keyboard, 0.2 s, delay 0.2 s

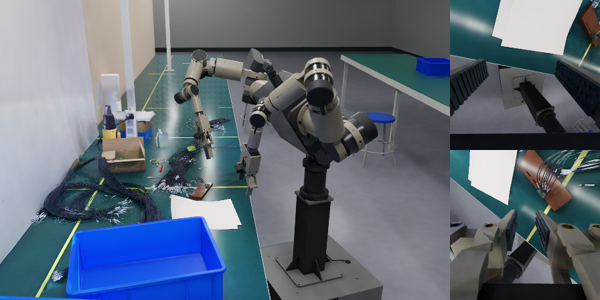R -71 703 1855, 24 86 -45, -39 52 76, 24. L 73 696 1498, -12 94 32, -32 -34 88, 76. Base. Head -21 66. Camera 859, 0 34 94, 100 0 0

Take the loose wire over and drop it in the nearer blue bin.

R> d4 f18 w5 i6 e8 l4
